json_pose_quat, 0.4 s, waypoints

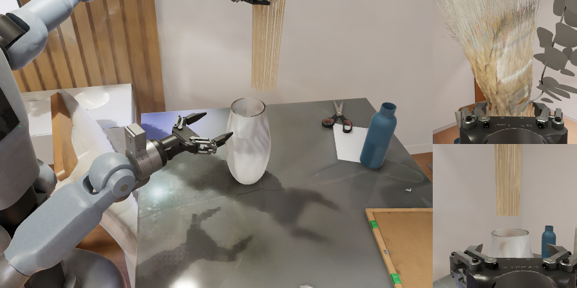R 539 207 252, 63 78 0, 78 -63 0, 103. L 640 329 524, 93 -33 -16, -34 -94 0, 74. Camera 710 -535 816, -18 75 -64, 97 22 -2
{"right": {"position": [0.539, 0.207, 0.252], "rotation": [0.306, -0.637, -0.305, -0.638], "gripper": 0.103}, "left": {"position": [0.640, 0.329, 0.524], "rotation": [0.112, 0.750, -0.129, 0.638], "gripper": 0.074}}

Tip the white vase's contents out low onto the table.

{"right": {"position": [0.571, 0.258, 0.248], "rotation": [0.308, -0.636, -0.305, -0.638]}, "left": {"position": [0.697, 0.419, 0.484], "rotation": [0.076, 0.757, -0.086, 0.643], "gripper": 0.073}}
